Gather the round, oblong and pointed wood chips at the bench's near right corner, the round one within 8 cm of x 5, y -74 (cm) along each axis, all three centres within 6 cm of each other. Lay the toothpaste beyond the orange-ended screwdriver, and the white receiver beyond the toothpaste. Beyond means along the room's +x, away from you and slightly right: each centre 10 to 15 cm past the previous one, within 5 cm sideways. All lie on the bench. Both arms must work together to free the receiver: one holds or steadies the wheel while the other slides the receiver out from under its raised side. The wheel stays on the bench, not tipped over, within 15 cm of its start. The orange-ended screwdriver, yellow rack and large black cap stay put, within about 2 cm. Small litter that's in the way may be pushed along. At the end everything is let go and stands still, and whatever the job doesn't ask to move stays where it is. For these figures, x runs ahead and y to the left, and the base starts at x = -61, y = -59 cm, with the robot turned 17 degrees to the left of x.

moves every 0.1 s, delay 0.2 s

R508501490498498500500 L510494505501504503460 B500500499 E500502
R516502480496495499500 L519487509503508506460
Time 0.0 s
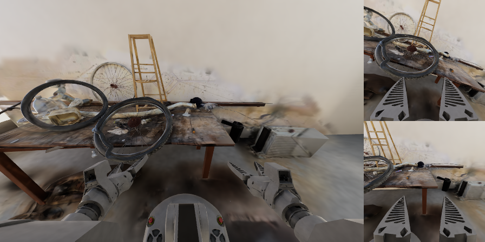C530 R576611331501539592600500499119e554564170 L445606333501535594595470511119e459565170 E500530

R519503473493492499500 L523484510504510508460e460503501
R519504471491490499500 L522484510505511508475e456502502
R516506474491491499500e529489493 L519486508504510508485
R516506475491491499500e535488493 L519488508504510508500
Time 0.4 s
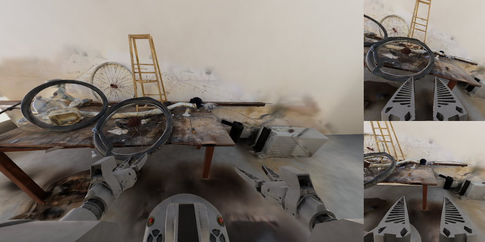C530 R583612323494545589600499508119e558561168 L451602335507532594598478500059e451567170 E500530

R517508472490489499500 L519487508504511508500
R516507474491491499500 L516488507504510507500
R514506479493494499500 L515490507503507506500
R512505482495495499500 L513491506503506505500
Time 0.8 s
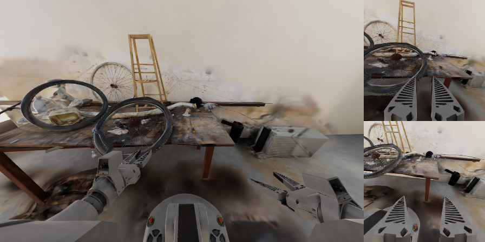C530 R591613313483555581598498522119e570558166 L458598338517529594598489485050e440569172 E500530

R510505484496496500500e515486497 L511491505502505504500e482504508
R508502488497497500500e513487498 L509493504502504503500e484503507
R506502490497497500500 L508494504501503502500
R505502492498498500500 L506495503501502502500
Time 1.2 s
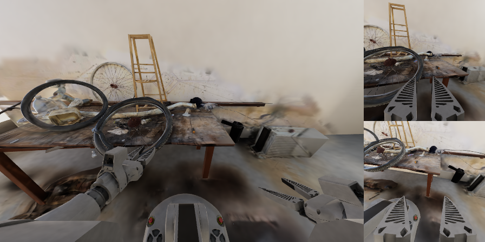C530 R596614305478561576596499529119e577554165 L463594340523527593597497477050e434571176 E500530

R504502494498498500500 L505495503
R504501495 L504496502501502501500
R503501495499499500500 L503497502
R503501495499499500500 L504498502501502501500
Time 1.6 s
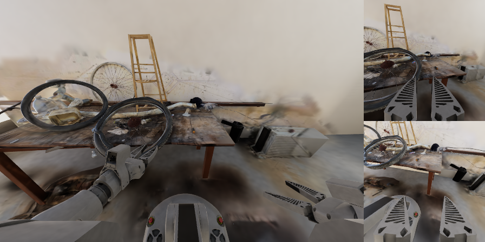C530 R597615303476563574595500531119e580552165 L465593341525526593597498475050e431572177 E500530

R504501496498499499500 L504498502e490499504
R503500496 L503498501e490499504
R501501497 L502499501
Re500503501
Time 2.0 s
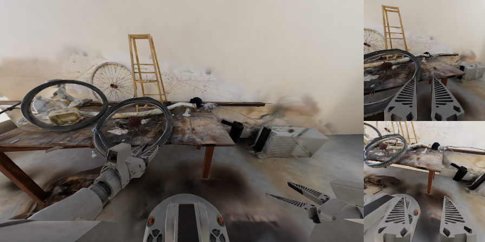C530 R599615301476564573595499532119e581551165 L466592342526526593596500473050e429573178 E500530

Re500504502
hold
hold
B505500504
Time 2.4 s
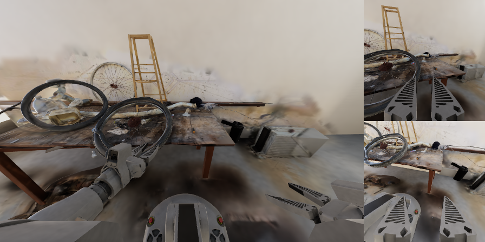C530 R599615301475564572595500532119e581551165 L466592342526526593596500473050e428573179 E500530

B510499508
B515499511
B519499512
B521499513
B522498513
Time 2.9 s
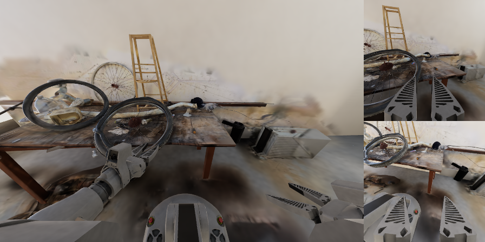C531 R598613304475565572595500533119e580550168 L465590345526526593596500473050e427571182 E500530

B522498513
B522498513
B522498514
B521497514
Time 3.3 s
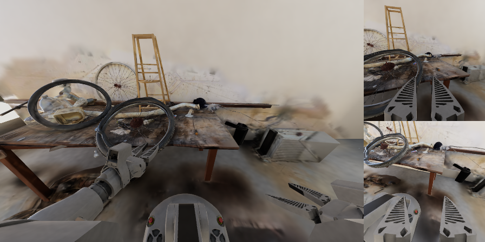C530 R598613307475565572594500533119e581550170 L465590346526526593596500474050e428571183 E500530

B521497514
B521497513
B522497513
B522497513
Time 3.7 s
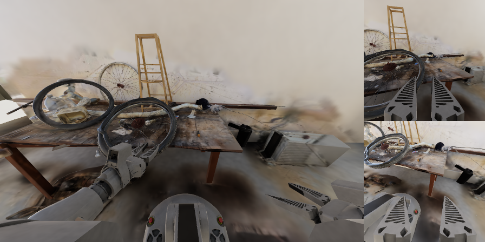C530 R597612305475565572594500533119e579549169 L464589345526526593596500473050e427570182 E500530

B522497513
B522497513
B522497513
B522497514
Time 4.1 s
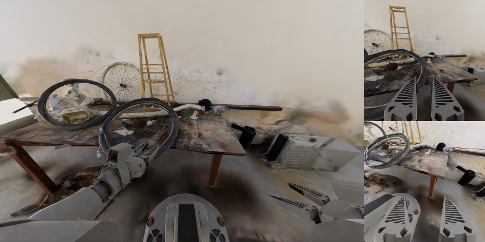C530 R596611304475565572595500533119e578547168 L464588345526526593596500473050e426569182 E500530

B521498514
B521498514
B521498513
B522498513
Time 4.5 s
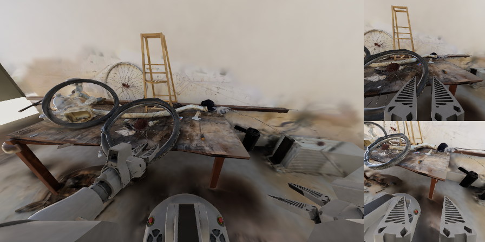C529 R597611306475565572595500533119e579547170 L465588347526526593596500473050e427569184 E500530

B522498513
B522499514
B522499514
B522500514
